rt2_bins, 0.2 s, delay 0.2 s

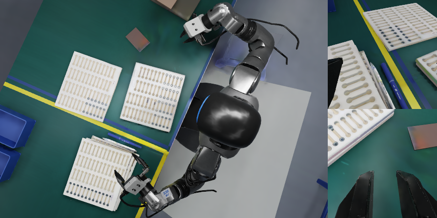R 221 -225 161, 48 56 -68, 81 -58 10, 18. L 229 272 170, 88 -37 -29, -37 -93 6, 82. Camera 175 62 1099, 1 -3 -100, -91 -41 0

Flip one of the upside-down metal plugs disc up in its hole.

0 126 136 121 117 128 156 199 128 128 128 128 128 128 0
